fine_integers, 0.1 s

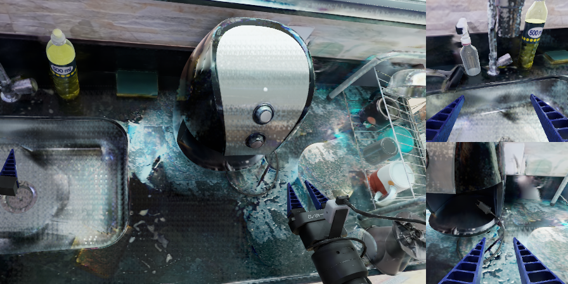R 337 -445 122, 96 10 -27, 10 -99 0, 45. L 438 214 103, 95 -15 -28, -16 -99 1, 103. Camera 146 -19 866, 36 -28 -89, -11 -96 26
33738,-44543,12229,-24536,-1259,-18523,4467,43779,21447,10278,24263,-1865,18221,10340

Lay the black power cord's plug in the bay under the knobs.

done
